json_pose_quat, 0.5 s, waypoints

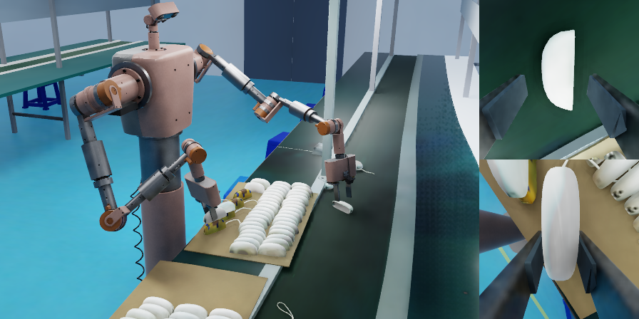R 286 -165 70, 14 25 -96, 87 -49 0, 26. L 692 234 38, 17 -11 -98, -56 -83 0, 58. Camera 943 -1677 883, -32 88 -34, 94 34 0
{"right": {"position": [0.286, -0.165, 0.070], "rotation": [0.074, -0.854, -0.500, -0.126], "gripper": 0.026}, "left": {"position": [0.692, 0.234, 0.038], "rotation": [0.030, 0.951, -0.294, 0.096], "gripper": 0.058}}

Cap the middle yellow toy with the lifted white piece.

{"right": {"position": [0.286, -0.165, 0.058], "rotation": [0.074, -0.854, -0.499, -0.126], "gripper": 0.000}, "left": {"rotation": [0.031, 0.950, -0.294, 0.096]}}
